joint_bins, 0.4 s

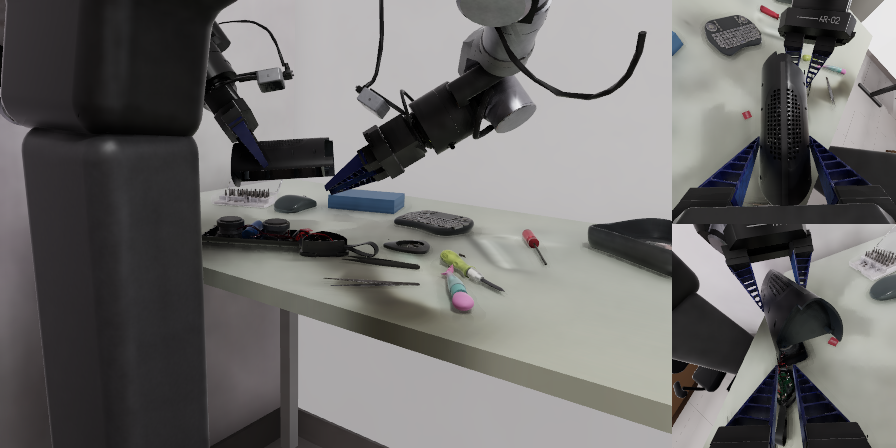R joints -63 -47 79 -62 39 -76 0, 281 -75 95, -47 73 -49, 87 29 -40, 23. L joints -3 23 -12 -131 54 88 102, 253 38 119, 14 -67 -73, -76 -55 36, 73. Camera -459 -654 256, 77 59 -23, 61 -79 2

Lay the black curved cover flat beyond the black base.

127 125 131 140 81 120 149 59 115 120 157 157 173 124 123 79
